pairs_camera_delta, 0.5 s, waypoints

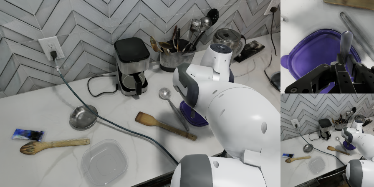R 250 68 868, -2 62 78, -95 -25 17, 14. Camera 801, 1 -62 -78

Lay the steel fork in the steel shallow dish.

position x=-203 y=+34 z=-85 rotation rx=-4.3 ry=-3.8 rz=-5.2 grip=-14
